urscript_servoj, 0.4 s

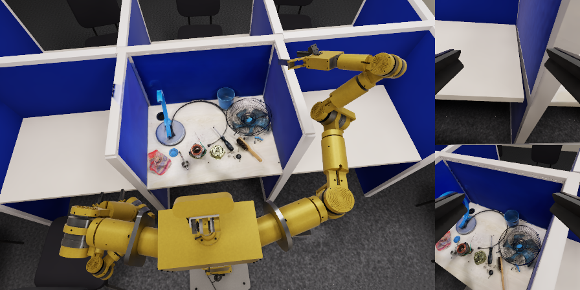R joints 2 63 118 -85 21 136 -26, 595 -381 676, 70 48 -54, 48 -87 -15, 91. L joints -104 -103 -62 -114 106 -133 -82, 275 489 180, 95 1 -32, 3 -100 6, 91. Camera -176 -34 1444, 46 -3 -89, -10 -100 -2
servoj([0.0312, 1.1024, 2.0632, -1.4790, 0.3625, 2.3811, -0.4458]) # right
rq_move(0) # right
servoj([-1.8159, -1.7956, -1.0903, -1.9850, 1.8574, -2.3194, -1.4231]) # left
rq_move(0) # left

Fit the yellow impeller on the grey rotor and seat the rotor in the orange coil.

servoj([0.2884, 1.3374, 1.9843, -1.3910, 0.0871, 2.4069, -0.4018]) # right
